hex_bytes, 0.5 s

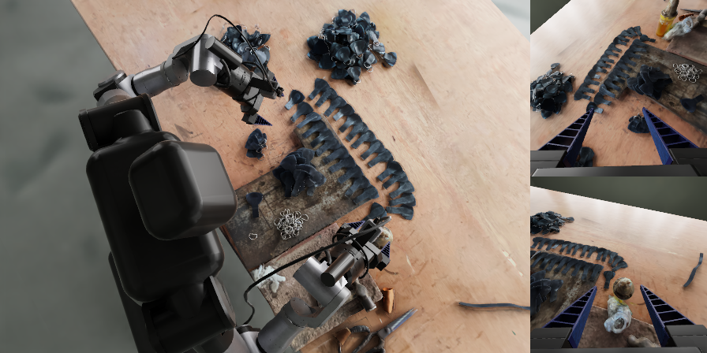R 291 1267 199, 59 58 55, 73 -11 -67, 82. L 30 1276 557, 67 72 -18, -37 12 -92, 92. Camera 1444, 0 96 27, 100 0 0

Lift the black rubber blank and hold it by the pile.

4C84925CDA3D45E5906D1751C8C8F649E68FC443BB
